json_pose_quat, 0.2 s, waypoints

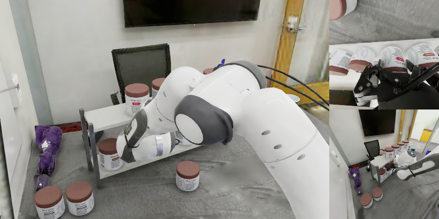R 717 241 131, 57 4 -82, -9 100 -1, 86. Camera -259 433 843, 84 -26 -48, -29 -96 0
{"arm": {"position": [0.717, 0.241, 0.131], "rotation": [0.297, -0.043, 0.954, 0.007], "gripper": 0.086}}

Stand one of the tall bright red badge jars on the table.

{"arm": {"position": [0.716, 0.240, 0.142], "rotation": [0.302, -0.038, 0.953, 0.012], "gripper": 0.046}}
